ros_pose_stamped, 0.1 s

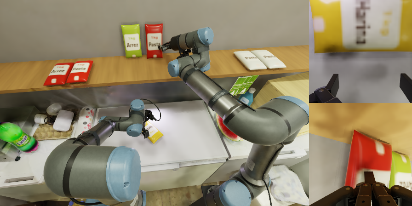R 725 -6 554, 61 63 -48, -72 69 0, 0. L 407 136 85, 0 0 -100, -75 -66 0, 87. Camera -97 59 973, 66 -2 -75, -4 -100 0
right_pose: {position: {x: 0.7254, y: -0.0061, z: 0.5538}, orientation: {x: -0.337, y: 0.790, z: 0.200, w: 0.471}}
right_gripper: {position: 0.0003}
left_pose: {position: {x: 0.4069, y: 0.1356, z: 0.0852}, orientation: {x: 0.910, y: -0.414, z: 0.000, w: 0.001}}
left_gripper: {position: 0.0872}

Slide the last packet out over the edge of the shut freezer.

right_pose: {position: {x: 0.6918, y: -0.0123, z: 0.5581}, orientation: {x: -0.337, y: 0.789, z: 0.199, w: 0.474}}
right_gripper: {position: 0.0404}
left_pose: {position: {x: 0.4069, y: 0.1355, z: 0.0852}, orientation: {x: 0.910, y: -0.415, z: 0.000, w: 0.001}}
left_gripper: {position: 0.0871}
